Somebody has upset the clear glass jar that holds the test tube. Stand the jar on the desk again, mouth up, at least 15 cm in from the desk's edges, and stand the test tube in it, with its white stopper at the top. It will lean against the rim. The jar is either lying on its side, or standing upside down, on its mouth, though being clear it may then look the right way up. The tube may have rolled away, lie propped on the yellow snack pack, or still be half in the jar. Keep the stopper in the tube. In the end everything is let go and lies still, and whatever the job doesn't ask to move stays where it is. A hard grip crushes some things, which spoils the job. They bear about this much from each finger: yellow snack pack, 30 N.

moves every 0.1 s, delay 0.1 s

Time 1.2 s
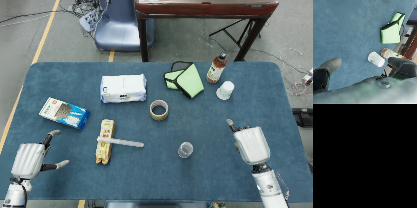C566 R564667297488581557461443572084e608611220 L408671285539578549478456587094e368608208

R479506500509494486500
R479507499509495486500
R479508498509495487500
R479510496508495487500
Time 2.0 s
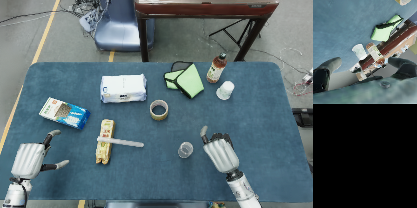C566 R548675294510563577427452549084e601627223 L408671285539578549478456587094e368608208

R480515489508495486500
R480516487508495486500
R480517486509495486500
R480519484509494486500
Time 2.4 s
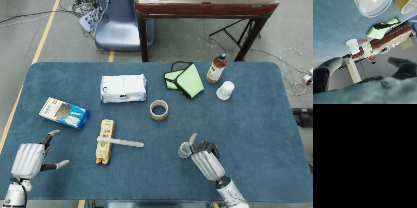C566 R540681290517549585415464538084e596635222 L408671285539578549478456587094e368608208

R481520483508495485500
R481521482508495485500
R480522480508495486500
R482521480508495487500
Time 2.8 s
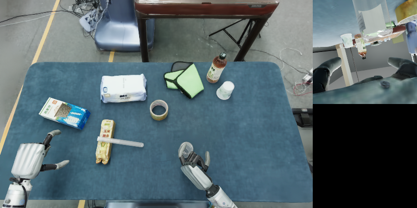C566 R532689283521533592406480528084e590642220 L408671285539578549478456587094e368608208

R485519482506496489500
R488515486505497491500
R493508492502498495500
R495507493502498496500
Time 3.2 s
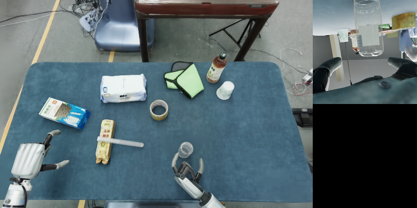C566 R527694277520524595403491522084e585647217 L408671285539578549478456587094e368608208

R495508492503499496500
R493508492503499496500
R494506494502499497500
R496505495502499497500
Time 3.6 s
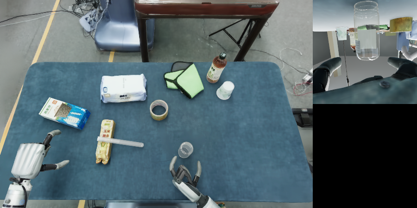C566 R525697275520519596402495521084e583649215 L408671285539578549478456587094e368608208

R496505494502499497500
R496505494501499497500
R496504495501499497500
R497504496
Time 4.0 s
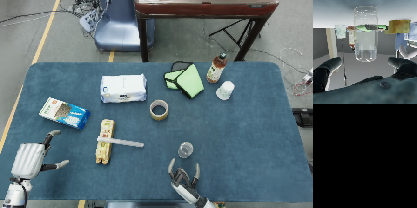C566 R524699273519516597402500520084e582650214 L408671285539578549478456587094e368608208

R498502497
hold
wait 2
R501501507
R502502515501499500500
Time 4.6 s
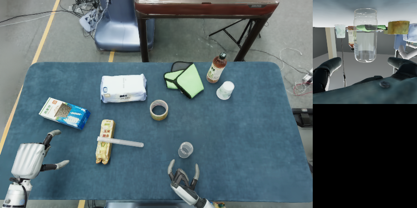C566 R524700273519517597402500519084e581651215 L408671285539578549478456587094e368608208

R503503521
R503502521
R502501518
R502500512
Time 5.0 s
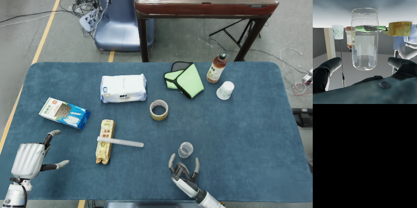C566 R525701281518516597402500518084e579651217 L408671285539578549478456587094e368608208

R501500509
R501500509
R501500509
R501500509
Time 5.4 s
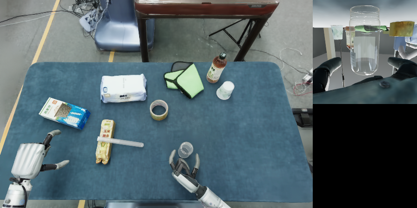C566 R525702284518515597402500518084e578651219 L408671285539578549478456587094e368608208

R501500509
R502501509
R501500507
R500499504
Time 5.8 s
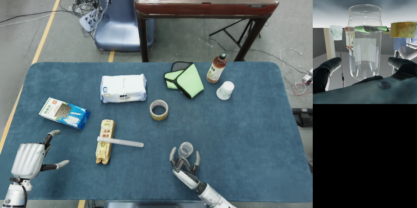C566 R526702287518515597402500518084e577652220 L408671285539578549478456587094e368608208

hold
hold
hold
R500499501500500500460
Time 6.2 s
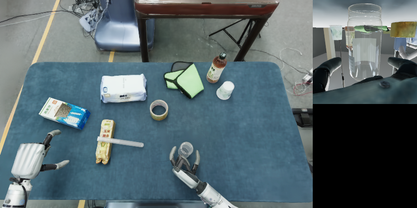C566 R526702287518515597402500518084e576652220 L408671285539578549478456587094e368608208

R500499501500500500460
R500500500500500500460
R501500500500500500460
R501500500500500500460
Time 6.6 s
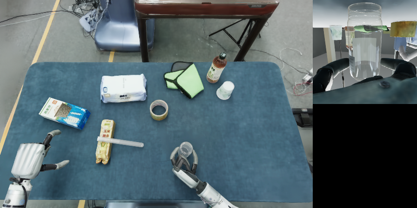C566 R526702287518515597402500518053e577651220 L408671285539578549478456587094e368608208

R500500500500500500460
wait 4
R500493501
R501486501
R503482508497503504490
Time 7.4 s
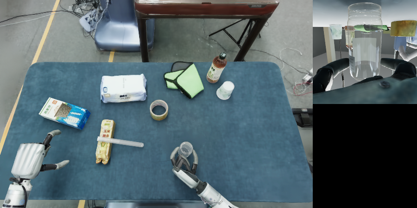C566 R526699287518515597402500518053e579649221 L408671285539578549478456587094e368608208

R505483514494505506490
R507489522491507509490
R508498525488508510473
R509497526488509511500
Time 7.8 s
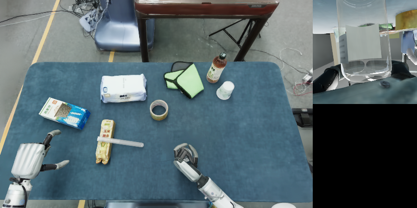C566 R529694295525529592405491529000e585644225 L408671285539578549478456587094e368608208

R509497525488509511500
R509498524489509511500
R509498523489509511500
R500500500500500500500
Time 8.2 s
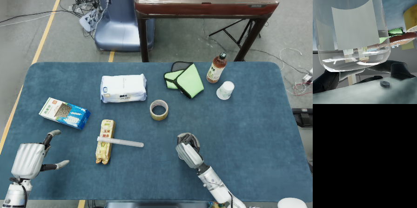C566 R533694305530549582412481543000e587641228 L408671285539578549478456587094e368608208

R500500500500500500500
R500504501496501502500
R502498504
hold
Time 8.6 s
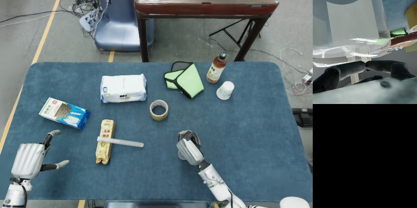C566 R533694305530549582412481543000e587640228 L408671285539578549478456587094e368608208

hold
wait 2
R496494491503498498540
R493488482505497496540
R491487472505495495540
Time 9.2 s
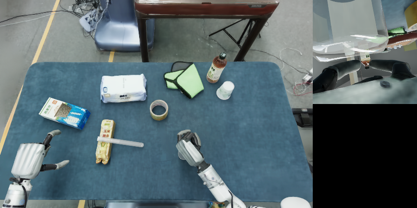C566 R532691302530544584410483541031e589640227 L408671285539578549478456587094e368608208

R491487468505495495540
R492489471505495495536
R493494469505495495519
R494497466505495495508
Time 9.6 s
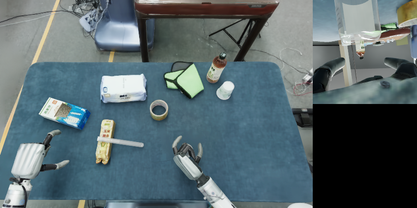C566 R528686290527534590406488533074e591640223 L408671285539578549478456587094e368608208

R493499467504495495500
R492508469505495495500
R493517471506495495500
R493519474505495494500
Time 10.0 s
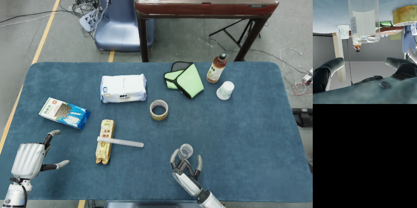C566 R525689277523525594403494525075e590642219 L408671285539578549478456587094e368608208

R496509485503498497500
R498510492502499499500
R498514494502498498500
R497516494502498497500
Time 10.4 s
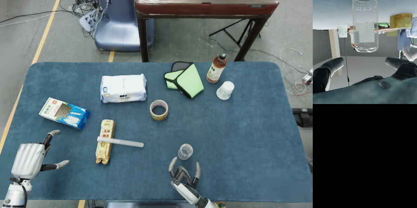C566 R524694273521520596402497522075e586647215 L408671285539578549478456587094e368608208

R498512495502498499500
R498509495
R498507495501499499500
R498507496501499499500
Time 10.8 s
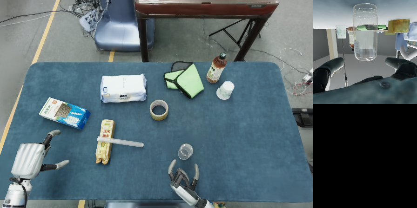C566 R523698272519518596402499520075e582650214 L408671285539578549478456587094e368608208

R498508496501499499500
R498507496
R498506496501499499500
R499503497
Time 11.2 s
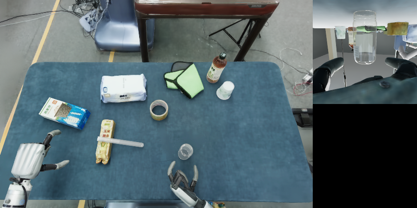C566 R523701271519516597402500519075e580652212 L408671285539578549478456587094e368608208

R499501498
hold
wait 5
R501501507
R503503515
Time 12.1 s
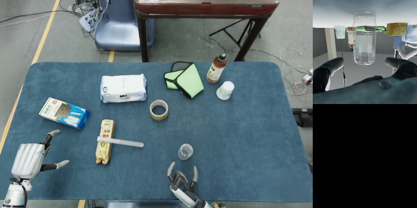C566 R523702271518516597402500518075e579652213 L408671285539578549478456587094e368608208

R504503521
R504502520
R503501517
R502501512
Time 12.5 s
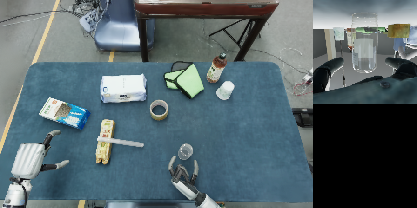C566 R525703278518516597402500518075e577653215 L408671285539578549478456587094e368608208

R501500510
R501500509
R502501510
R502501509
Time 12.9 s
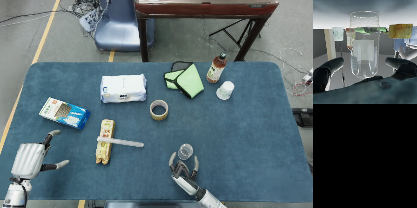C566 R525704282518516597402500518075e576653217 L408671285539578549478456587094e368608208

R502500509
R501500509
R501499507
R501499503
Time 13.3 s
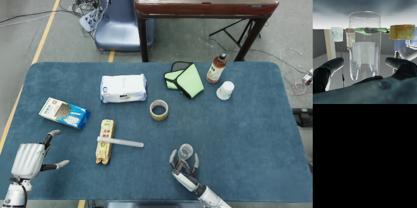C566 R526704284518516597402500518075e575653217 L408671285539578549478456587094e368608208

hold
hold
hold
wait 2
R500500503500500500460
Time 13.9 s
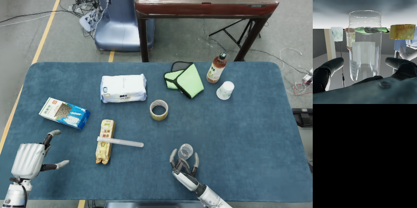C566 R526704284518516597402500519075e575653218 L408671285539578549478456587094e368608208

R500500504499500500460
R500500503500500500460
R501500501500500500460
R501500501500500500460
